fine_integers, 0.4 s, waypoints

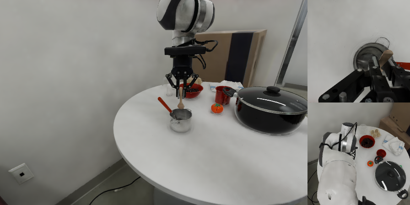R 621 98 154, -31 21 -93, 58 82 -1, 12. Camera 161 398 412, 83 -32 -46, -39 -92 -6
62118,9836,15404,-8421,-26389,-1541,1157

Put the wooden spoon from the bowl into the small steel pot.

62724,9100,10280,-8393,-26429,-1597,48
